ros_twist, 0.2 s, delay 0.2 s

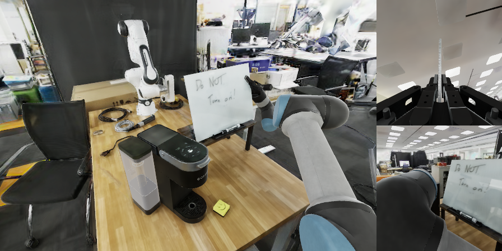R 701 -415 416, 26 60 76, 96 -8 -27, 5. Camera 156 415 682, 68 -54 -49, -63 -77 -3

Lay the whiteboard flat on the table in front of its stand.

twist: {linear: {x: -0.044, y: 0.001, z: 0.011}, angular: {x: -0.02, y: -0.22, z: 0.01}}
gripper: {position: 0.000}
